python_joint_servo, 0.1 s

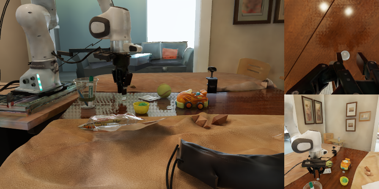R joints 11 10 -15 -154 6 164 -58, 403 -37 38, -1 0 -100, -76 65 1, 31. Camera 724 -949 273, -24 94 -25, 97 24 -1
arm.servo_j([0.193, 0.168, -0.261, -2.694, 0.112, 2.854, -1.019])
arm.gripper.move(0.031)

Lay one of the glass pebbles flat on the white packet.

arm.servo_j([0.191, 0.195, -0.244, -2.681, 0.151, 2.872, -1.017])
